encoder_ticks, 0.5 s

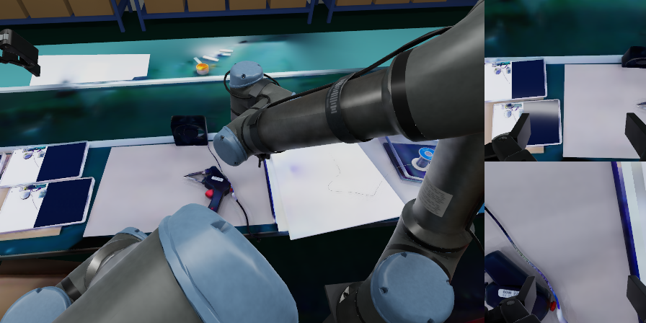R joints -46 -101 -120 -49 90 58, 436 -68 74, 0 0 -100, -25 -97 0, 83. L joints -45 -53 -110 -84 70 41, 378 368 445, 50 2 -86, 0 -100 -2, 87. Camera -120 -7 727, 65 -6 -75, -10 -100 0
1522,895,686,1495,3073,2705,83,1539,1441,799,1097,2844,2509,87

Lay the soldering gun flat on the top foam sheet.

1691,908,655,1513,3071,2905,84,1539,1441,799,1097,2844,2509,88
